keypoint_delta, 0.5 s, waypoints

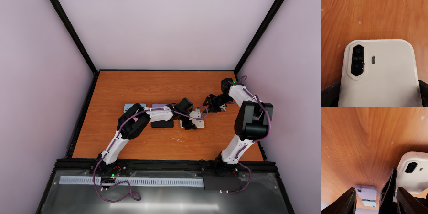R 267 769 457, -48 87 8, -2 9 -100, 42. L 206 830 389, 72 70 -3, -2 -3 -100, 75. Camera 851, -1 85 52, 100 2 0

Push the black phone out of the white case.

R496521495496503478496493486 L505505501503501547501495465
